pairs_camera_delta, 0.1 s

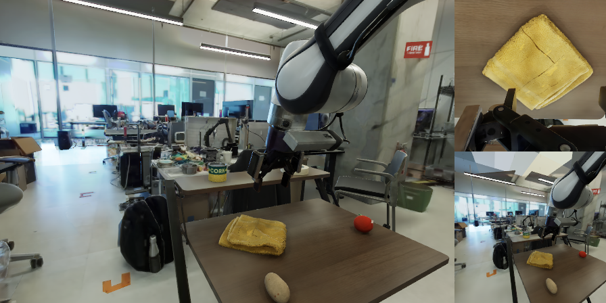R 114 97 576, -14 93 35, -88 5 -48, 89. Camera 361, 4 -98 -17

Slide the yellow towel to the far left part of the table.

position x=-2 y=+0 z=+3 rotation rx=+0.0 ry=+0.0 rz=+0.1 grip=+1
